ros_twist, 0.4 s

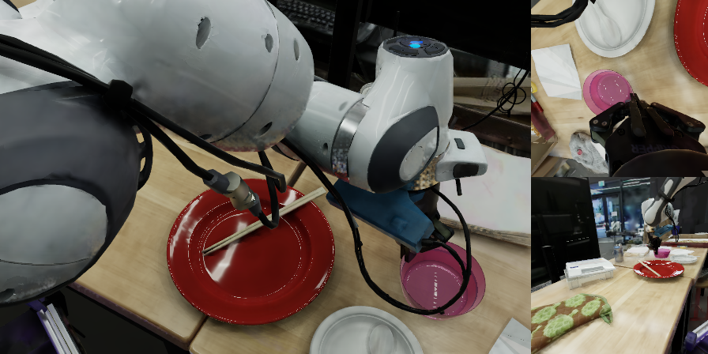R 556 -80 44, 1 -24 -97, -8 97 -24, 3. Camera 142 -252 719, 39 48 -78, 78 -63 0

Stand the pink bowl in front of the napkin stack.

twist: {linear: {x: -0.001, y: 0.002, z: -0.003}, angular: {x: 0.00, y: 0.00, z: 0.00}}
gripper: {position: 0.000}
